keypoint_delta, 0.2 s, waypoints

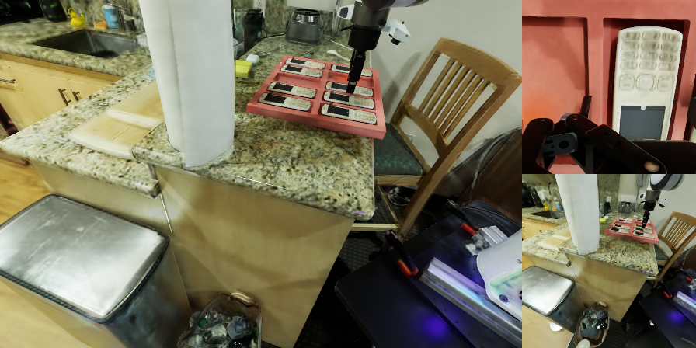R 286 308 754, 0 100 0, -29 0 -96, 88. Camera 335, 4 66 75, 100 -6 0

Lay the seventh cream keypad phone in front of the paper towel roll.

R500500500488500461511500538
